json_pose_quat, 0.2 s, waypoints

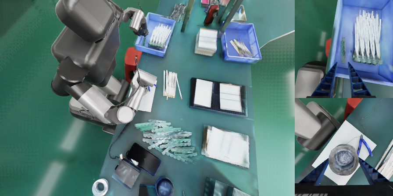R 220 32 90, -20 20 -96, 71 70 0, 90. L 78 491 135, -6 47 -88, 99 13 1, 32. Camera 404 -400 1038, -11 36 -93, 95 30 0
{"right": {"position": [0.220, 0.032, 0.090], "rotation": [0.130, -0.381, -0.914, -0.053], "gripper": 0.090}, "left": {"position": [0.078, 0.491, 0.135], "rotation": [0.181, -0.638, -0.730, -0.163], "gripper": 0.032}}

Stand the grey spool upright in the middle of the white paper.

{"right": {"position": [0.220, 0.032, 0.076], "rotation": [0.131, -0.381, -0.914, -0.053], "gripper": 0.049}, "left": {"gripper": 0.033}}
